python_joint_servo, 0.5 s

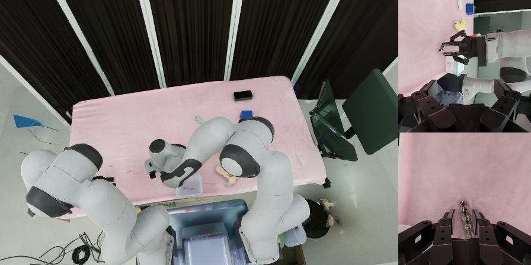R joints 16 27 34 -131 -23 149 -79, 305 164 31, -7 0 -100, 97 22 -6, 26. L joints 32 21 28 -132 -38 75 36, 256 403 166, 5 -97 -25, 0 -25 97, 85. Camera -114 18 1243, 48 -3 -88, -11 -99 -2
right.servo_j([0.276, 0.465, 0.599, -2.294, -0.407, 2.603, -1.383])
right.gripper.move(0.026)
left.servo_j([0.552, 0.371, 0.489, -2.298, -0.656, 1.305, 0.633])
left.gripper.move(0.085)

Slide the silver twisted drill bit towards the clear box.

right.servo_j([0.318, 0.494, 0.560, -2.277, -0.447, 2.617, -1.337])
right.gripper.move(0.024)
